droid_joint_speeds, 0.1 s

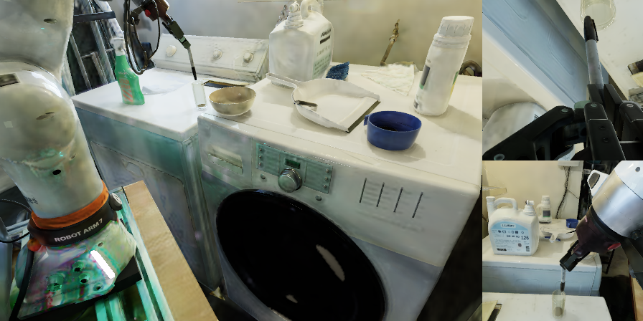R joints 8 23 60 -103 -56 107 95, 427 496 157, 50 -17 -85, 17 98 -10, 10. Camera 87 -485 347, 38 74 -56, 86 -50 -7

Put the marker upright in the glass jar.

[-0.03, -0.01, 0.02, -0.01, 0.01, -0.01, -0.04, 1.00]
